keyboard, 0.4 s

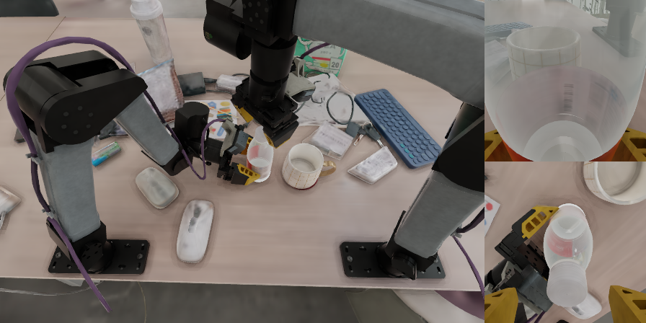R 33 364 292, -3 100 3, 63 4 -78, 62. L 31 500 291, 96 18 -23, -23 -2 -97, 58. Camera 550, -1 86 51, 100 1 0

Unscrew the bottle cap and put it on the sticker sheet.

L> x6
